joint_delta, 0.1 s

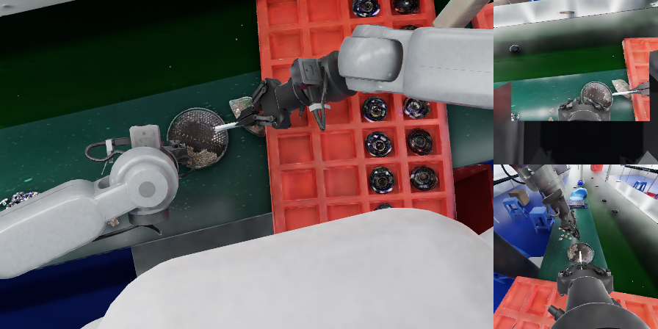R joints 14 30 -88 104 45 -6 -28, 353 -65 80, 0 67 -74, 100 0 0, 5. L joints 21 -49 54 -117 -107 16 -77, 351 76 53, 40 -4 -91, -10 -99 0, 13. Camera 113 -25 1086, 16 -4 -99, -23 -97 0

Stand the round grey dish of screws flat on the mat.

R500500500500500500500495 L501494505522510501519499
